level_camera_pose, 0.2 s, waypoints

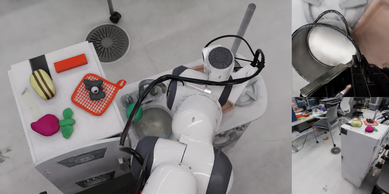R 251 1357 603, 13 97 20, -54 24 -81, 7. Camera 1054, 0 93 38, 100 0 0
R563839401513597520446524419007

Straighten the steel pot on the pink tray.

R563839401513597520447524419000
